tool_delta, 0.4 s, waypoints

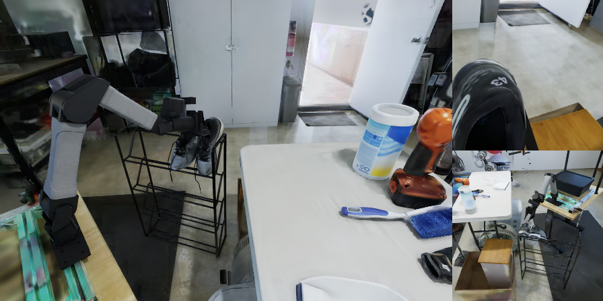R -102 436 835, 58 33 75, 82 -21 -54, 37. Camera 448, -1 53 85, 100 2 0

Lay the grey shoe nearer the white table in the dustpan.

R483492505502496498500
